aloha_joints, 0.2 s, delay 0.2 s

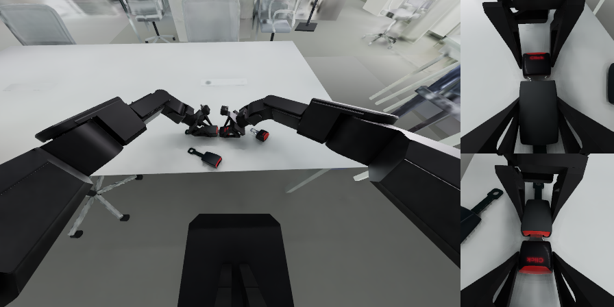R joints -59 14 80 -55 -46 45 22, 610 49 21, 4 70 -71, 100 -2 3, 53. L joints 56 -27 -65 49 19 -70 0, 613 122 19, -4 -72 -69, -100 7 -1, 50. Torso joints 100. Base. Camera 218 27 492, 50 0 -87, 0 -100 0
[0.985, -0.470, -1.128, 0.850, 0.338, -1.225, 0.004, 0.50, -1.031, 0.246, 1.395, -0.952, -0.798, 0.778, 0.375, 0.53, 0.100, 0.000, 0.000, 0.000]

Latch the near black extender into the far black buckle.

[0.985, -0.481, -1.128, 0.849, 0.335, -1.225, 0.003, 0.80, -1.031, 0.253, 1.398, -0.952, -0.801, 0.783, 0.377, 0.81, 0.100, 0.000, 0.000, 0.000]
